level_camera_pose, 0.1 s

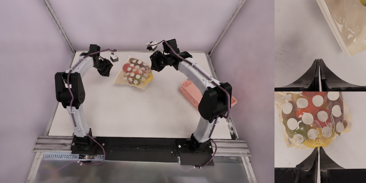R 89 652 549, -59 66 47, 64 1 77, 0. L -204 760 583, 46 83 32, 58 0 -82, 0. Camera 838, 0 87 50, 100 1 0
R522663387441566547564501577000 L449690396546583532558500418000

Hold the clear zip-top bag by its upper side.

R515663391438570536551501586000 L451697400547582534557501418000
